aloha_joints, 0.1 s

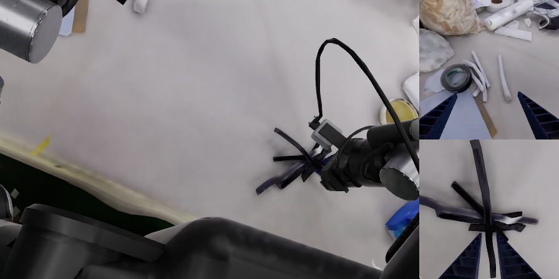R joints -39 -62 53 -116 -58 80 -96, 288 -238 36, 3 6 -100, 90 -43 0, 26. L joints -3 28 24 -126 46 73 102, 443 320 215, 80 -21 -56, -25 -97 -1, 103. Camera 78 246 848, 21 -26 -94, 29 -90 32
[-0.060, 0.485, 0.413, -2.206, 0.809, 1.275, 1.777, 1.00, -0.681, -1.084, 0.917, -2.016, -1.019, 1.388, -1.675, 0.25]

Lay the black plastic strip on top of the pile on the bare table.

[-0.060, 0.485, 0.413, -2.206, 0.809, 1.275, 1.777, 1.00, -0.677, -1.077, 0.923, -2.006, -1.009, 1.380, -1.678, 0.00]
